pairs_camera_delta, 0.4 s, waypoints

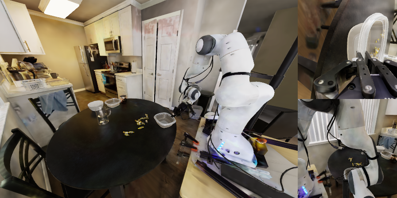R 227 168 883, -75 66 -8, -51 -65 -56, 9. Camera 573, 1 -91 -41

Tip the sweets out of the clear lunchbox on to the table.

position x=+1 y=-1 z=-2 rotation rx=-0.2 ry=+0.1 rz=+0.0 grip=+21
